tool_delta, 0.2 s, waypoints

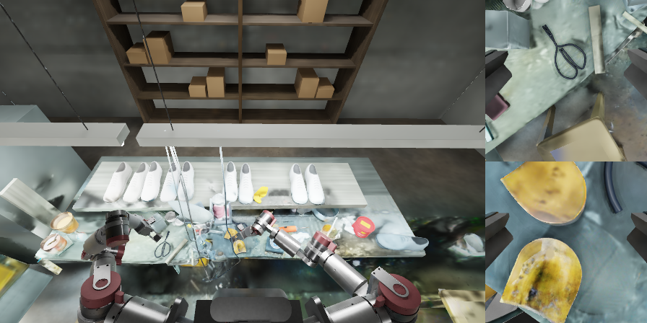R -16 1231 522, -27 91 32, 82 5 56, 81. L -434 991 440, 2 96 27, 75 17 -64, 82. Camera 1292, 1 73 68, 100 -1 0

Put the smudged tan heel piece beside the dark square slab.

R478499496492494520501 L500500500
